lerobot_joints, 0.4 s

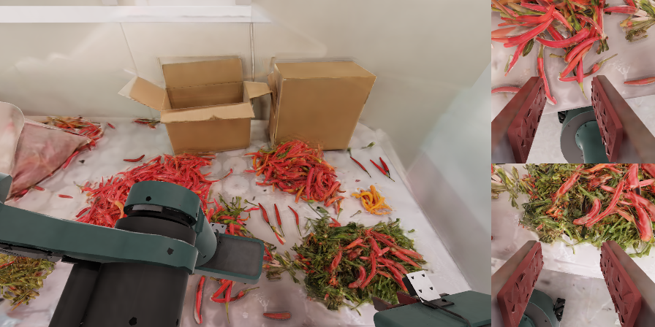R joints 53 70 123 143 23 -69 -47, 533 -226 141, 48 11 -87, 21 -98 0, 34. L joints -87 103 32 -103 -124 48 -84, 580 58 142, 21 -2 -98, -15 -99 -1, 27. Base. Camera 426 0 559, 70 2 -71, 2 -100 -1
{"right_j1.pos": 52.7, "right_j2.pos": 69.5, "right_j3.pos": 123.5, "right_j4.pos": 143.0, "right_j5.pos": 22.7, "right_j6.pos": -68.8, "right_j7.pos": -46.8, "right_grip.pos": 40, "left_j1.pos": -87.0, "left_j2.pos": 103.3, "left_j3.pos": 32.2, "left_j4.pos": -102.9, "left_j5.pos": -124.0, "left_j6.pos": 47.6, "left_j7.pos": -84.2, "left_grip.pos": 32, "forward.pos": 0.0, "left.pos": 0.0, "turn_left.pos": 0.0}

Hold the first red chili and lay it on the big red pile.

{"right_j1.pos": 52.7, "right_j2.pos": 69.5, "right_j3.pos": 123.4, "right_j4.pos": 143.0, "right_j5.pos": 22.7, "right_j6.pos": -68.8, "right_j7.pos": -46.8, "right_grip.pos": 38, "left_j1.pos": -87.0, "left_j2.pos": 103.3, "left_j3.pos": 32.2, "left_j4.pos": -102.9, "left_j5.pos": -124.0, "left_j6.pos": 47.6, "left_j7.pos": -84.2, "left_grip.pos": 31, "forward.pos": 16.8, "left.pos": -9.5, "turn_left.pos": 0.0}
